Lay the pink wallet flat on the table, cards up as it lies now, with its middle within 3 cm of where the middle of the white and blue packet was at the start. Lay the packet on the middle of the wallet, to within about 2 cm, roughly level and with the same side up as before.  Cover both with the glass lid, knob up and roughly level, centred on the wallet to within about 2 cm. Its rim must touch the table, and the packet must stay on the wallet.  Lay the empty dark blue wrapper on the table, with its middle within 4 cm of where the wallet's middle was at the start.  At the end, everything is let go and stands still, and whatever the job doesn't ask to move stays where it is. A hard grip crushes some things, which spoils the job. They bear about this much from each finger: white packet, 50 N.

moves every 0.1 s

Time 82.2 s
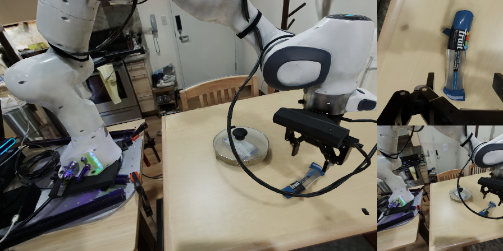C533 R567603344500600500444500583076e467478370

hold
hold
hold
hold
hold
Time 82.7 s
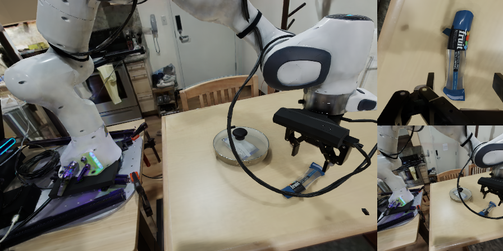C533 R567603344500600500444500583076e467478370

hold
hold
hold
hold
hold
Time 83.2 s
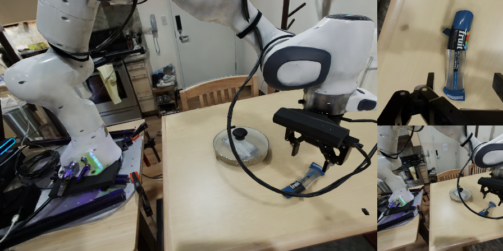C533 R567603344500600500444500583076e467478370

done
